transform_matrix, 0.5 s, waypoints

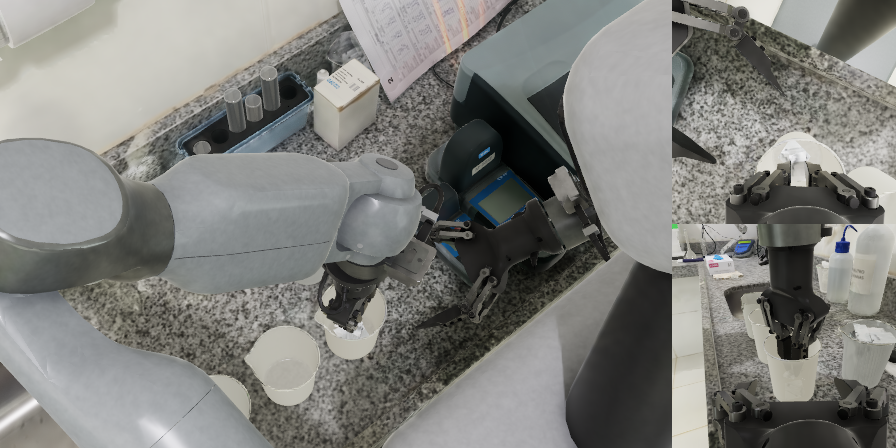R 269 -89 85, 31 84 -44, 94 -35 -1, 89. L 293 -23 46, 0 0 -100, -43 90 0, 17. Camera -8 238 1016, 38 -30 -87, -62 -79 0
right matrix: 0.157 0.938 0.308 0.269 0.411 -0.346 0.843 -0.089 0.898 -0.006 -0.440 0.085; gripper: 0.089
left matrix: -0.904 -0.428 0.002 0.293 -0.428 0.904 0.004 -0.023 -0.003 0.003 -1.000 0.046; gripper: 0.017

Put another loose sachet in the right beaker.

right matrix: 0.157 0.938 0.309 0.270 0.411 -0.346 0.843 -0.089 0.898 -0.006 -0.440 0.085
left matrix: -0.904 -0.428 0.003 0.294 -0.428 0.904 0.006 -0.023 -0.005 0.004 -1.000 0.044; gripper: 0.015
